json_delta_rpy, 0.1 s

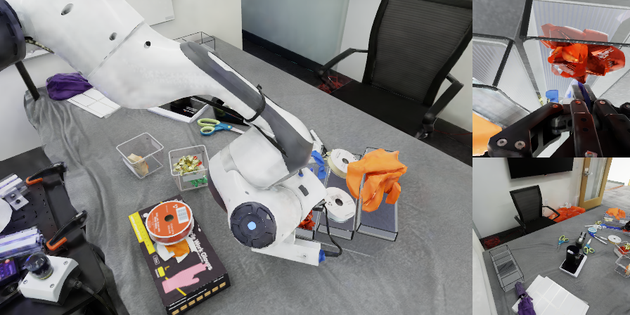R 640 -388 47, 70 33 -63, -52 84 -14, 6. Camera 234 -709 631, 42 61 -67, 80 -60 -4

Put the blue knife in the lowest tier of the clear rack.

{"arm": {"grip": 0.03}}
